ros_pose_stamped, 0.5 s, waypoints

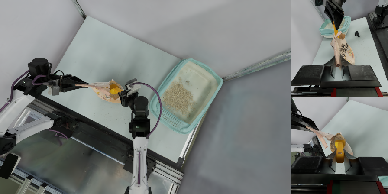R 347 -24 259, 38 85 -36, 75 -51 -42, 21. L 296 167 265, 23 -96 -14, -91 -16 -38, 12. Camera 313 -176 907, 11 4 -99, 44 -90 1
right_pose: {position: {x: 0.3468, y: -0.0243, z: 0.2590}, orientation: {x: -0.776, y: -0.276, z: -0.393, w: 0.409}}
right_gripper: {position: 0.0214}
left_pose: {position: {x: 0.2957, y: 0.1669, z: 0.2651}, orientation: {x: 0.488, y: -0.576, z: 0.584, w: 0.298}}
left_gripper: {position: 0.0124}

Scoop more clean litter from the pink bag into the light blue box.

right_pose: {position: {x: 0.3448, y: -0.0408, z: 0.2685}, orientation: {x: -0.643, y: -0.469, z: -0.419, w: 0.438}}
right_gripper: {position: 0.0000}
left_pose: {position: {x: 0.2937, y: 0.1669, z: 0.2623}, orientation: {x: 0.498, y: -0.571, z: 0.577, w: 0.304}}
left_gripper: {position: 0.0000}
